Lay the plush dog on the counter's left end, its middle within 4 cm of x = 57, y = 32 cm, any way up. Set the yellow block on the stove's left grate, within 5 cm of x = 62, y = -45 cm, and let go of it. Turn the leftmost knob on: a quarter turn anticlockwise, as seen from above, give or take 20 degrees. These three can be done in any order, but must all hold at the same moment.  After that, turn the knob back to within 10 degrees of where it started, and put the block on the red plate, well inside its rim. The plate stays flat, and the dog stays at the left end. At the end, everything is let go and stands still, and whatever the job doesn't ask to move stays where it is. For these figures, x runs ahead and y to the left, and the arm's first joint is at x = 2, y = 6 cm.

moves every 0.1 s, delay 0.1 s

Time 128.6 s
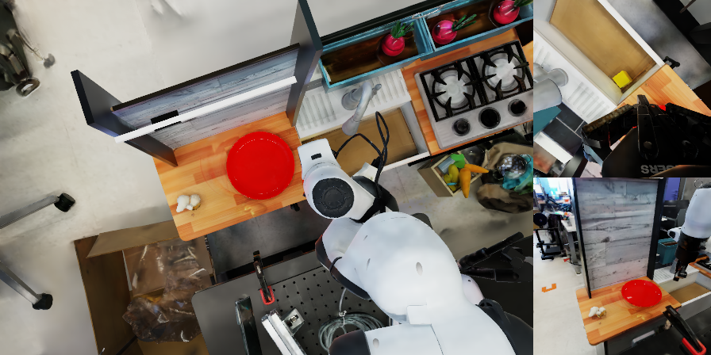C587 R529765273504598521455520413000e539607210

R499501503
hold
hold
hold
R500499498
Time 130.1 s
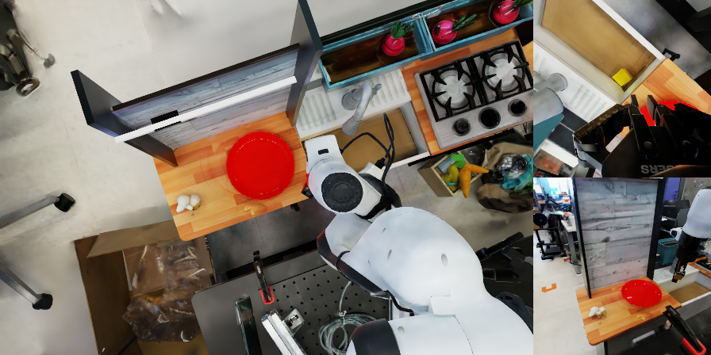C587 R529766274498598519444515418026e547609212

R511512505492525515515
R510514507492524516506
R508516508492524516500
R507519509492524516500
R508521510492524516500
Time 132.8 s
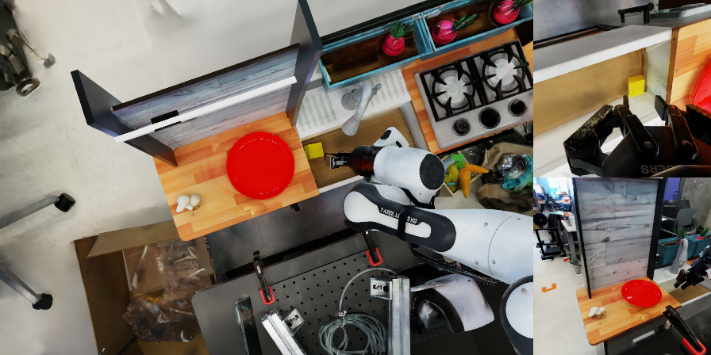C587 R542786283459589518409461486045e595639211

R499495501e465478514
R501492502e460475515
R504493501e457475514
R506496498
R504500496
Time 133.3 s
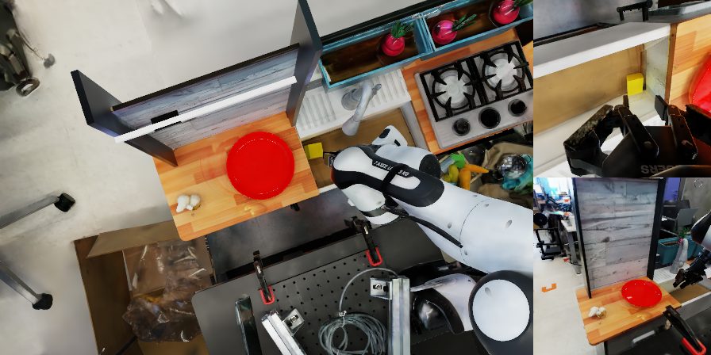C587 R542784284461590519408463486045e584634216

R501502495
R500505494499500503500
R499505495499501503500
R497503498
R496502501
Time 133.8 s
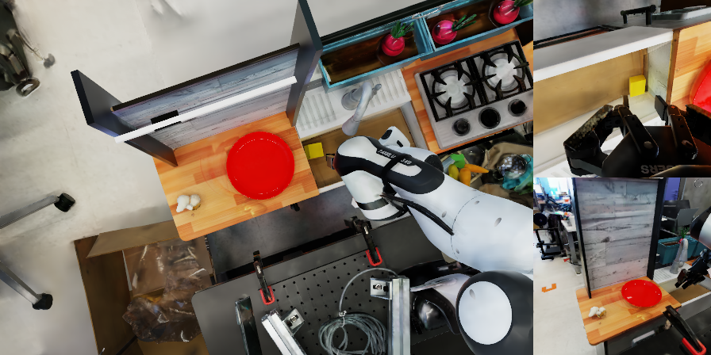C587 R543784282460590517409462485045e581631217

R496502502
R496502503
R496502502
R497502502
R499502501
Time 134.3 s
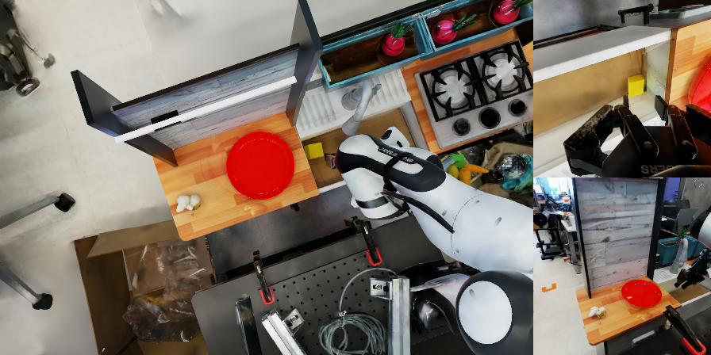C587 R542784283459589518409461485045e581631217

hold
hold
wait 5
R496508501
R492516503
R488524505
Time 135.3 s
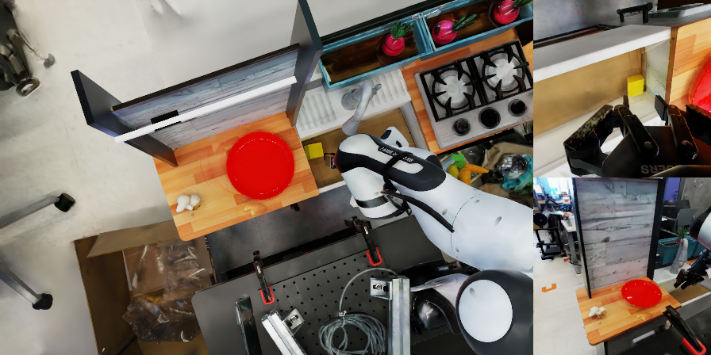C587 R541785283458589518409461486045e581633217

R486531507
R486531508
R487530508
R490527508
R493524508
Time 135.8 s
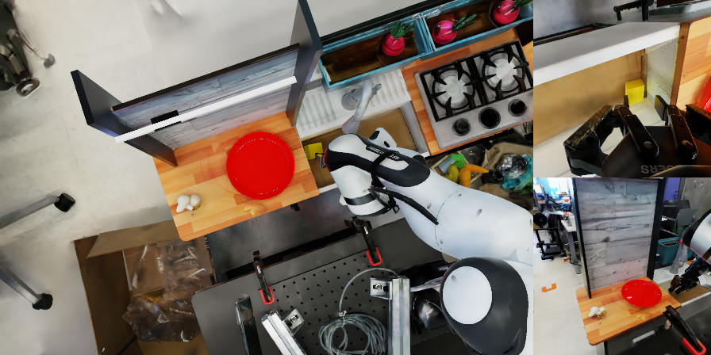C587 R536795284458589518410460486045e579641220

R497517507
R500512505
R502507504
R503504502
R503503501500498497500
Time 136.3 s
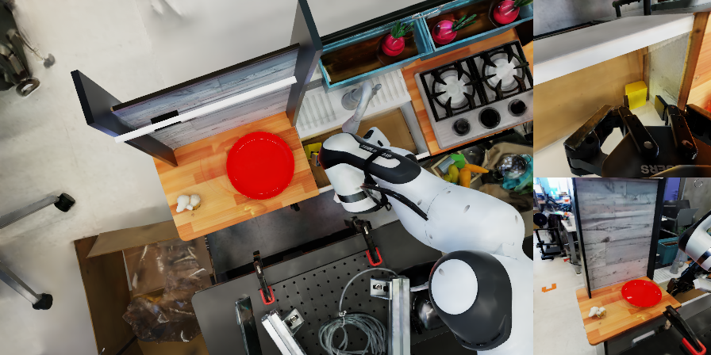C587 R534798286457589519410459487045e577646221

R503503501500498497500
R502503500
R501502500
hold
hold
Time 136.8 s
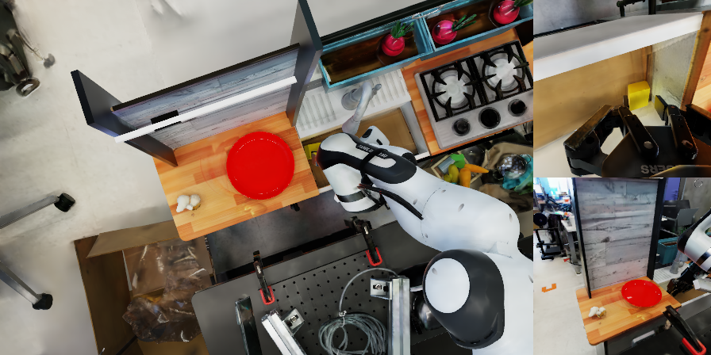C587 R535799286459589518409462484045e576646221

hold
hold
hold
hold
hold
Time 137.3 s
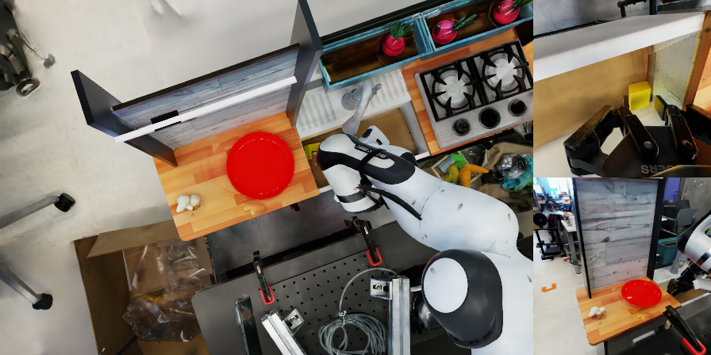C587 R535799286460590518409462485045e576646221

R497504501500501501500
R494509503
R493512504
R491516504500501501500
R491517504
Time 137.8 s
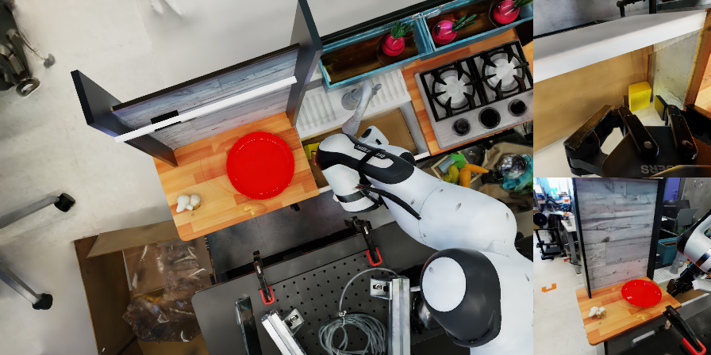C587 R534801286459590518409461486045e575648221

R491517505
R494516505
R495515505
R497511504
R497508502
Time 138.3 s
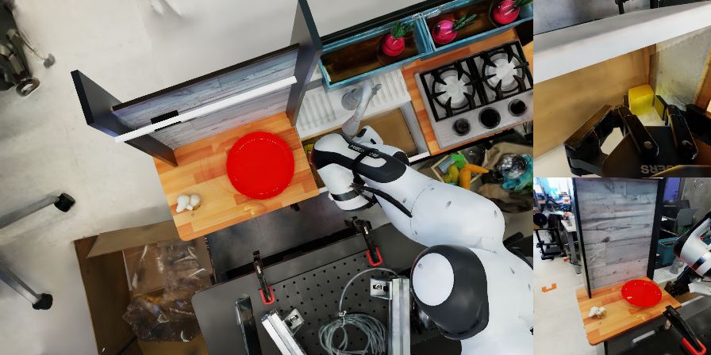C587 R532805287459589518409461486045e574652222

R497506501
R497505501
R497504501
R497504500
R497504500
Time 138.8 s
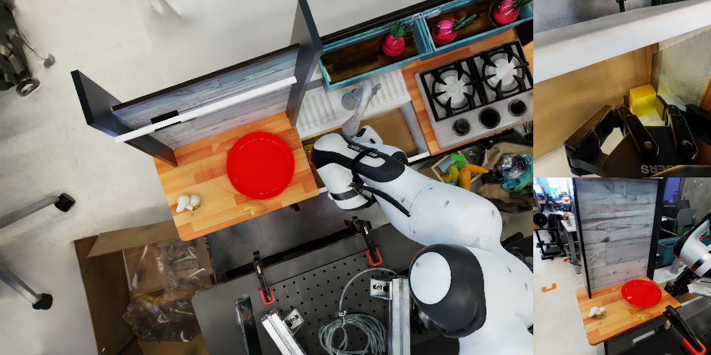C587 R532806288459589519409461487045e573653222

R498503499
R498502499
R498501499
R498500499
R498500499
R498500499
R498500499
R498500499
R498500499
R498500499
R498500499
R501500499
R504500499
R507500499
R511500499
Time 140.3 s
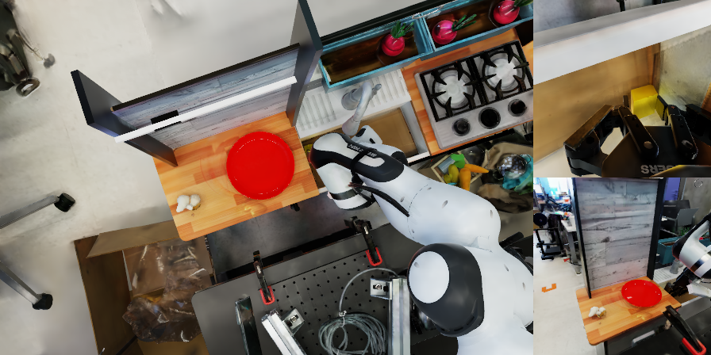C587 R532806288459589519409461487045e573654222

R514500500
R517500500
R520500500
R523500500
R522500500
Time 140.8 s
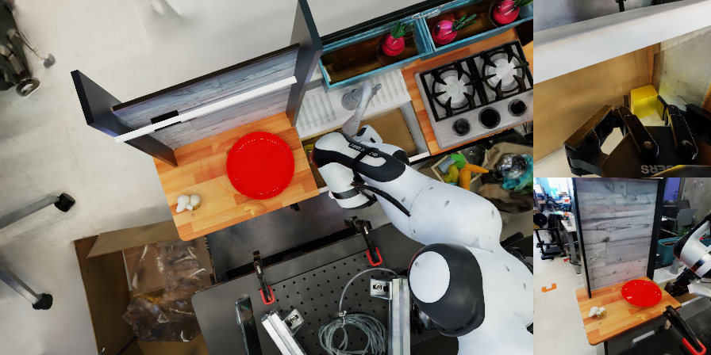C587 R532806288458589518409460486045e574654222

R522500500
R522501500
R521501500
R521501500
R520501500
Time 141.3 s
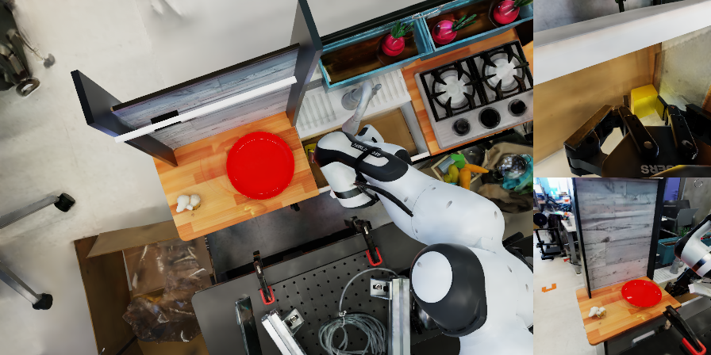C587 R533806288457589518410459486045e574654222

R518501499
R516501499
R515501499
R514501499
R513501499
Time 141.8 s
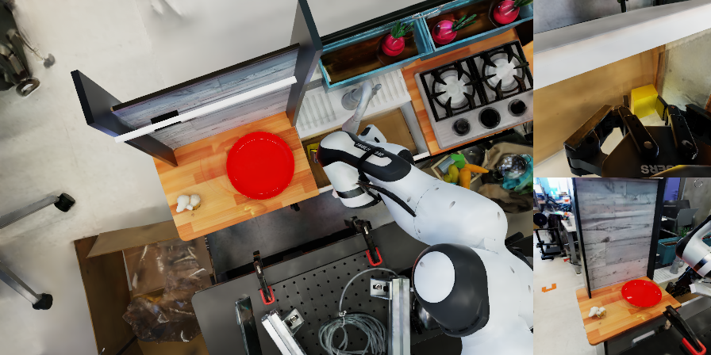C587 R535806288458589518410459487045e575654222

R512501499
R511501498
R511500498
R511500498
R511500498
R510500498
R510500498
R510500498
R510500498
R509500498
R509500498
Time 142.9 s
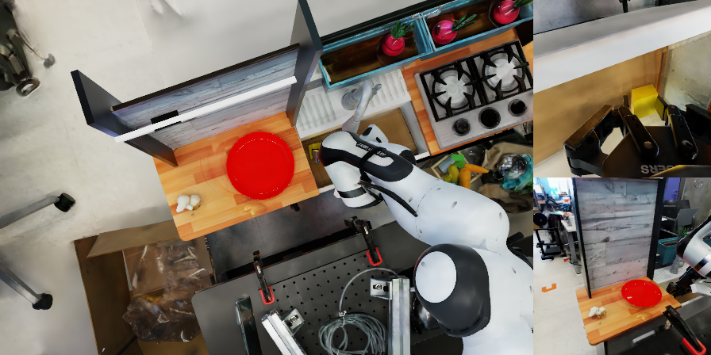C587 R536806288458589518409460486045e575654222

R508500498
R508500498
R507500498
R507500498
R507500498
R507500498
R507500498
R506500498
R506500498
R506500498
R506500498
R506500498
R506500498
R506500498
R505500498
R505500498
R505500498
R505500498
R504499498500501497500
R502499499501501496500
R501499499502501494500
R499499499502501493500
R499500499503501491500
R498500499503502491500
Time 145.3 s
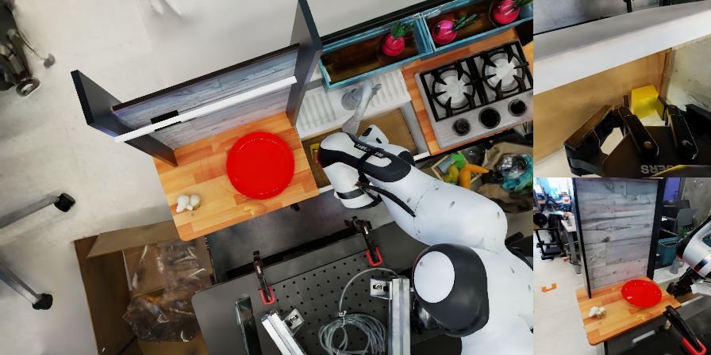C587 R536807288461590520408464486045e574654222

R498500499503502492500
R498500499502502493500
R498500499501502495500
R498500499501503497500
R498499499500503498500
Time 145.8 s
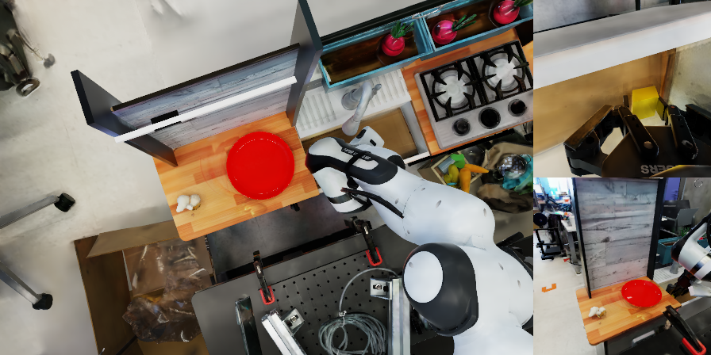C587 R536807288467592522406470484045e572654223

R498499499500503498500
R498499499500503498500
R498499499500503499500
R498499498
R498499498
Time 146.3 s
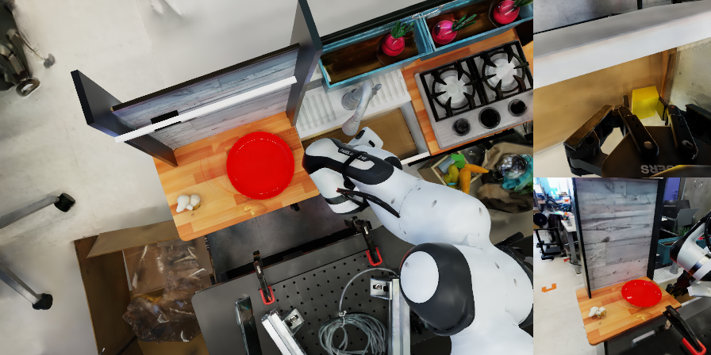C587 R537807288470592523405473485045e570654223

R497499498500501501460
R497499498500500501460
R497499498500500501460
R496499499499500501462
R496499499499500501462
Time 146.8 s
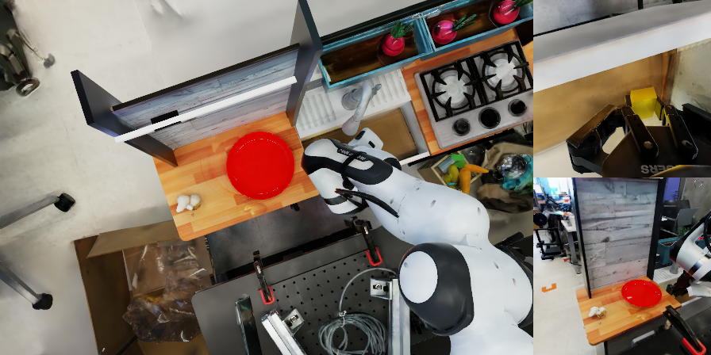C587 R537807288470593523405473486038e570654223

R496499499500500501463
R496499499
R497499499
hold
hold
hold
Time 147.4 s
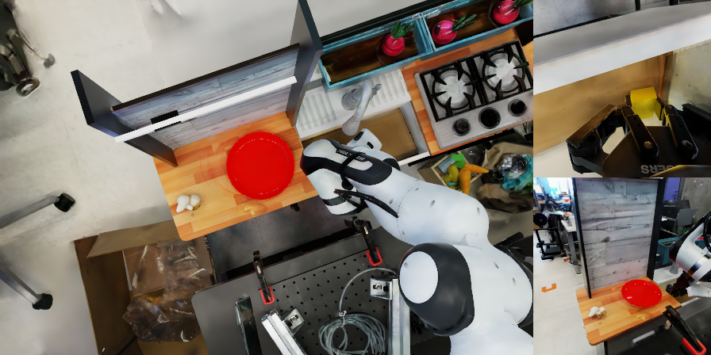C587 R536807288470593523405472487038e570654223

R501499502
R502499502
R502499502
R502499502
R501500502
R501500502
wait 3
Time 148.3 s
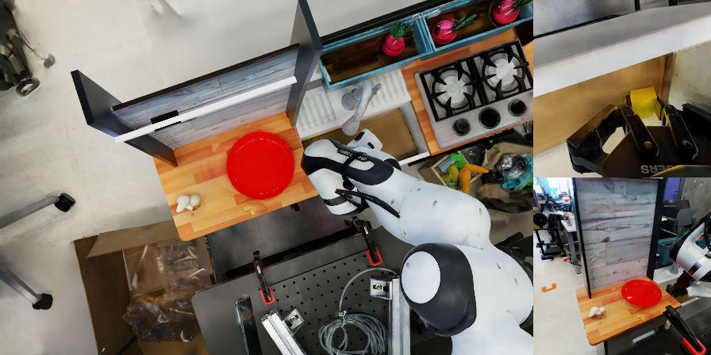C587 R536807287470592523405472487038e571654223

hold
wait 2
R503492500
R505485497
R509475493
R511467488
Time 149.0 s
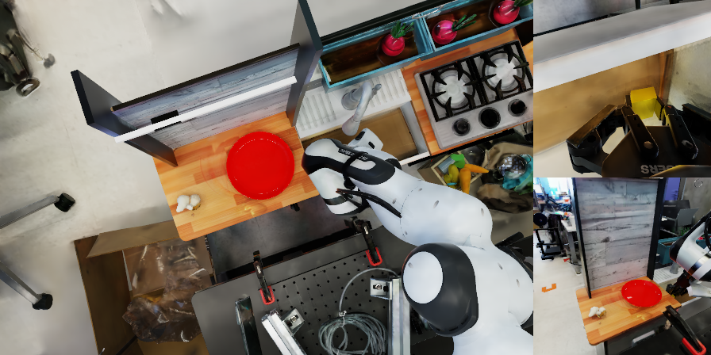C587 R536806288469592524405472487038e572653222

R518457484
R523450481
R536449488498502499490
R547450494498503499490
R556454503497505500490
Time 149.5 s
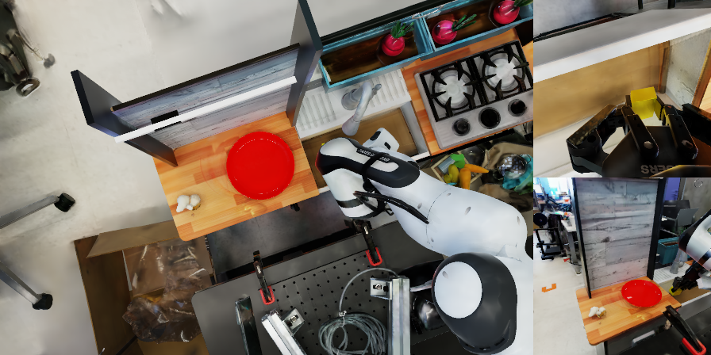C587 R545794288470592526405473487038e578642220

R560459508496506501490
R563462512496508501490
R562463516496510501490
R560465521497513502490
R559466526497515502490
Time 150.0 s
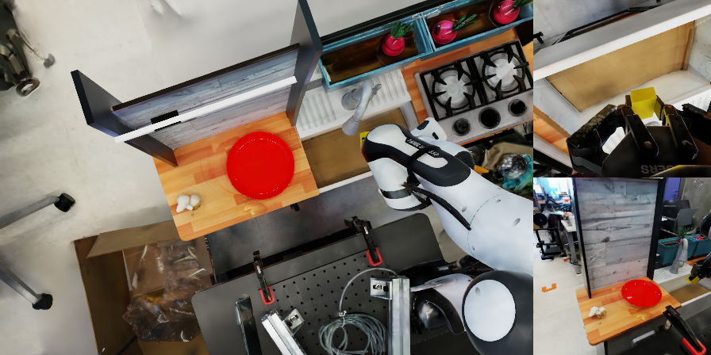C587 R571780294474592528404474496038e583630215

R561468530498520502490
R562469533498524502490
R562471536498528502490
R559473538498531502490
R558475542498532502490
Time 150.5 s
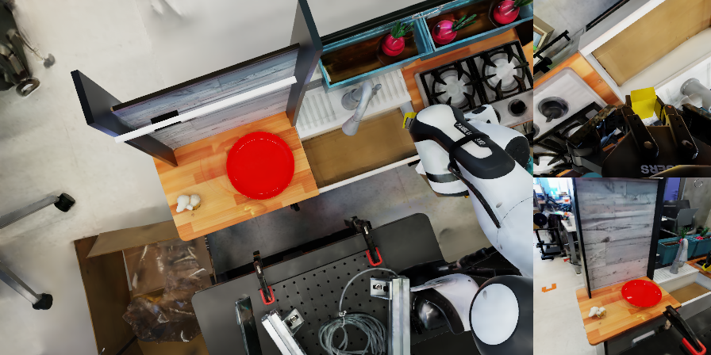C587 R597770305482592534407473523038e583627214

R557478544498533502490
R551486545499528502490
R546496546499524502490
R534505540500517502490
R526510534499512501490
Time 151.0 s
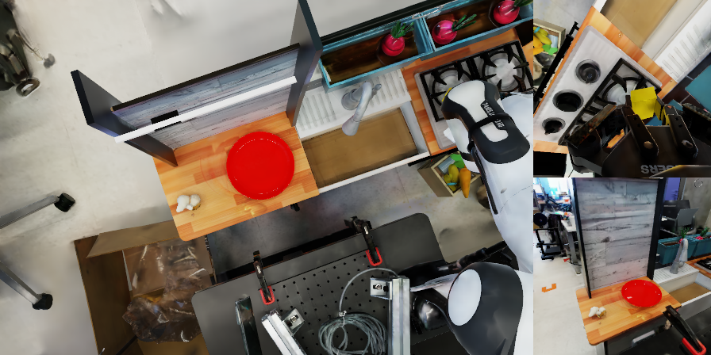C587 R618763319493592538419473552038e580630217

R514511524499507501490
R506508517499504501490
R500505512
R498502508
R498501506
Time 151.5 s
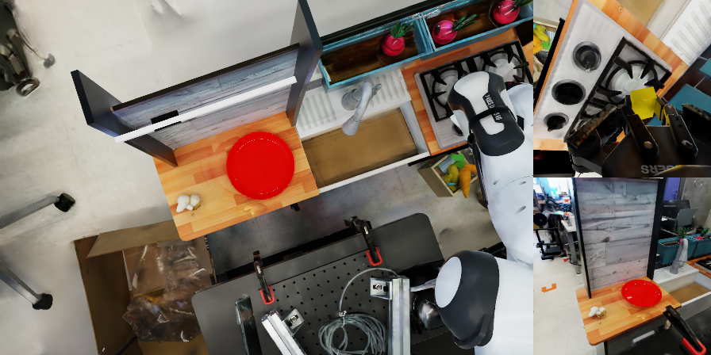C587 R622765323495592539422472556038e579637219

R497500505
R498500504
R498501502
hold
R501502499
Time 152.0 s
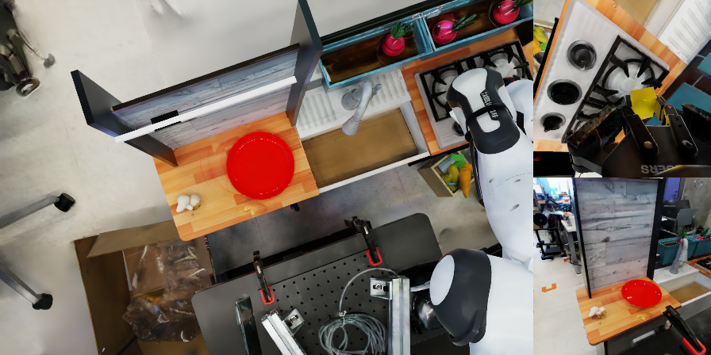C587 R621765325495593538423472557038e578639220

R501501499
hold
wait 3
R501509500
R503518501501499500490
R504524502
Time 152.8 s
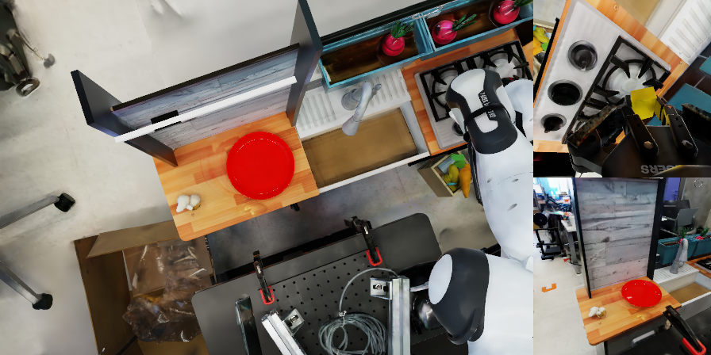C587 R621767325495593537423473558038e578641220

R504526503
R503524504
R502521505
R502513506
R502507506
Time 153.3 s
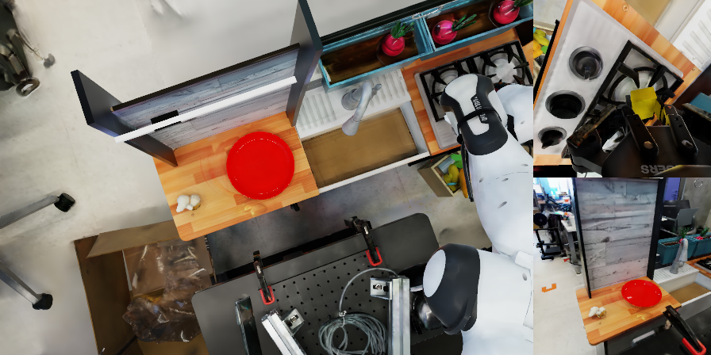C587 R622775324495593536423473558038e579647220

R502502505
R501499504
R501499503
R501499502
R501500501501498499518
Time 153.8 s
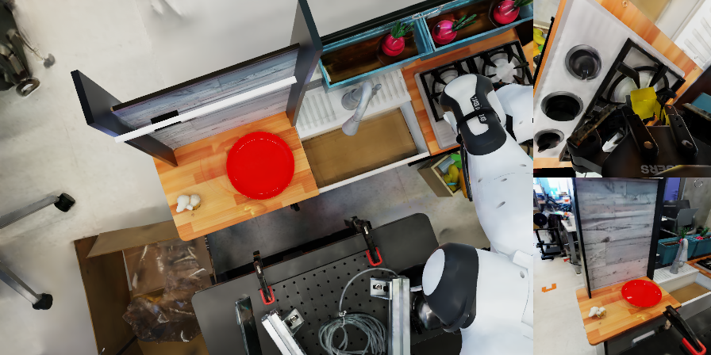C587 R622776325494593537423472557038e579649220

R501501501501499498518
R501501501501499498518
R500501500500500499511
hold
hold
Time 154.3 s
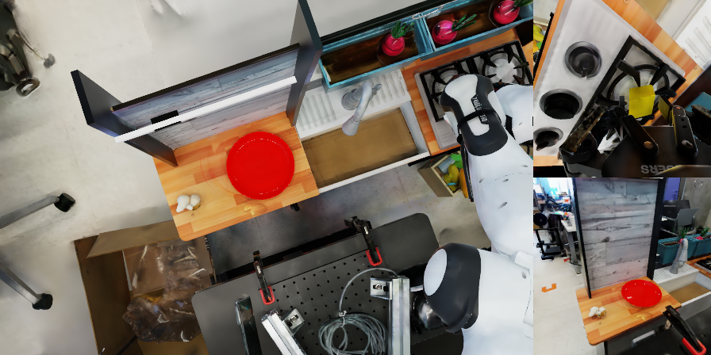C587 R622776325495592538422472556056e580649220

hold
hold
hold
hold
hold
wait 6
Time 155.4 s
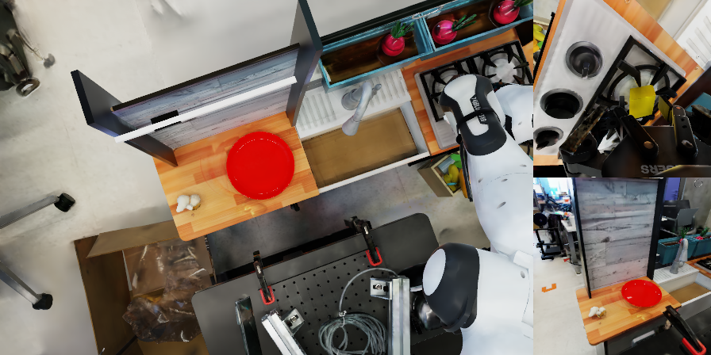C587 R622776325495592538422473556056e580647220

R500489495
R500479491
R502465482498497500513
R502453471496494499513
R504457458489485497509
R503466447482476495500
R503480441477469494500
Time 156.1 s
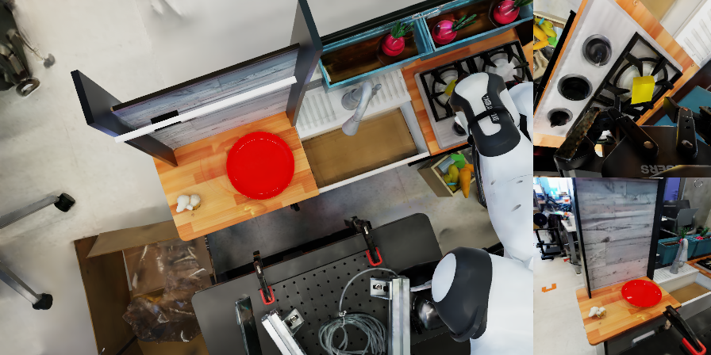C587 R626767321496594534417478552069e579640219

R502490441475466492500
R500504450478469493500
R499514460481473494500
R496526473487480496500
R497535484491486498500
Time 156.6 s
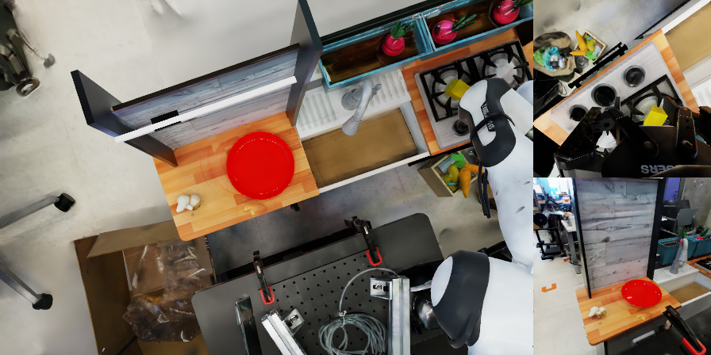C587 R629766304500600505402499521068e577636219

R498539492495491499500
R499539497497494500500
R501531501499495500500
R501524503500496501500
R502519505500496501500
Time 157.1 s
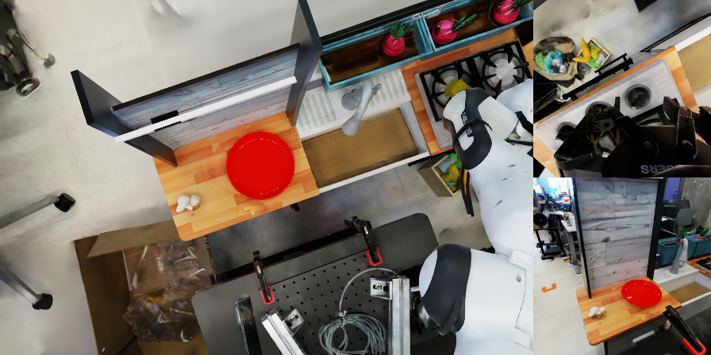C587 R627778301501600500401501516068e576643221

R502516505501497501500
R502511505501497501500
R502507503
R502504503
R502502503
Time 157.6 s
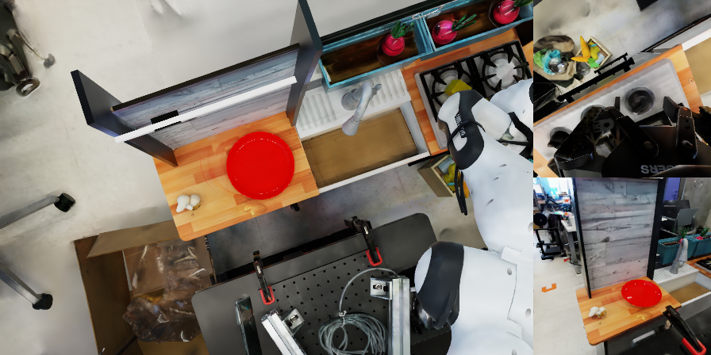C587 R628782302501600499401501515068e577647221

R502502503
R501502502
R500502501501498501460
R499502501500499502460
R498501501500499502460
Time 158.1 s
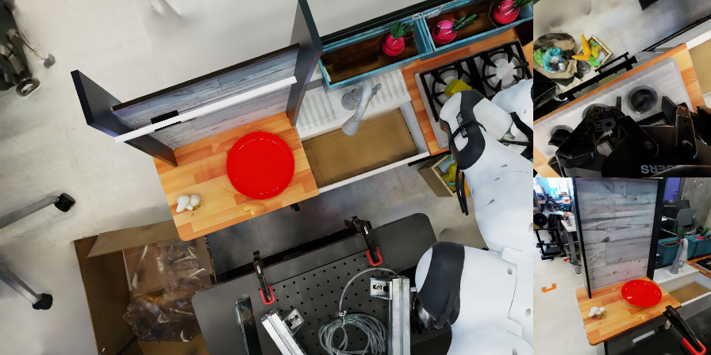C587 R629782302502600500401502514060e577648221

R497500501500500501460
R498500500500500501460
R501500499500500500460
R501500499500500500460
R501500499500500500460
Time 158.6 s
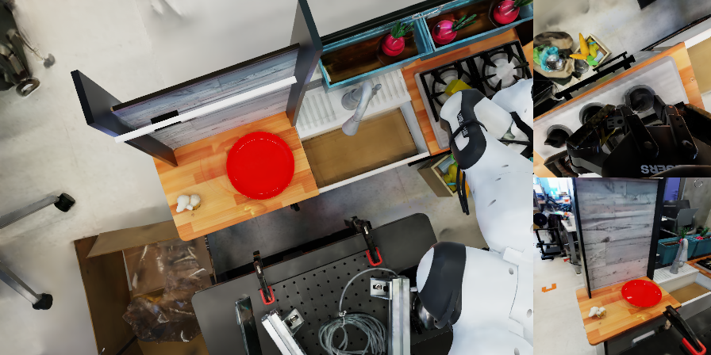C587 R628783303500600500401500513040e578648221

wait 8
R501500499500489500490
R501500499500478500490
R501500499500467500490
R501500499500460500490
R501500499500456500490
